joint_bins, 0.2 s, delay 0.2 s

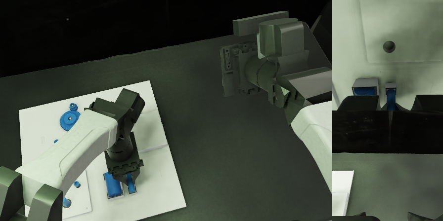R joints -1 73 72 -41 -1 0, 340 -254 227, 75 0 -66, -1 -100 -1, 74. L joints -36 113 82 -60 2 -36, 240 35 40, -4 -2 -100, 0 -100 2, 12. Camera -2 -2 819, 46 -11 -88, -25 -97 -1

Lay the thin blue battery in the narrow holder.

128 128 128 128 128 128 255 128 127 127 129 128 128 1
